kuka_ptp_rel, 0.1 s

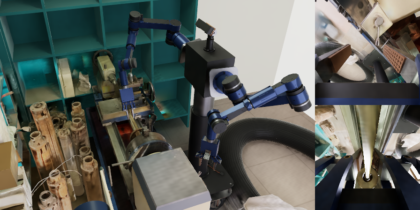R joints 4 62 -82 -66 -50 -29, 461 -15 248, -1 48 -88, -100 -1 0, 22. L joints 25 -41 -137 74 -60 122, 197 523 235, 0 0 -100, 71 -70 0, 68. Camera 815 1476 1378, -28 -78 -56, -94 34 0

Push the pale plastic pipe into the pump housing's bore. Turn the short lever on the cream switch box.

R: PTP_REL {A1 0.13, A2 0.62, A3 0.38, A4 -0.01, A5 0.05, A6 0.39}
R: GRIP(10.5)
L: GRIP(70.1)
